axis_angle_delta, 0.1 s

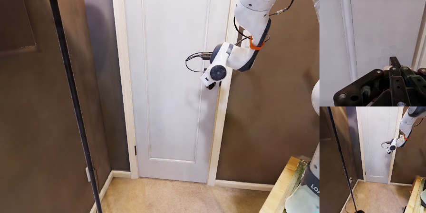R 620 -501 988, 53 -83 -17, -84 -54 1, 0. Camera 57 478 1224, 67 -62 -40, -68 -73 -1

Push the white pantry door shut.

position: 1.5 -1.0 -0.2; rotation: 0.59 -0.80 0.14 1.1; gripper: 0.0
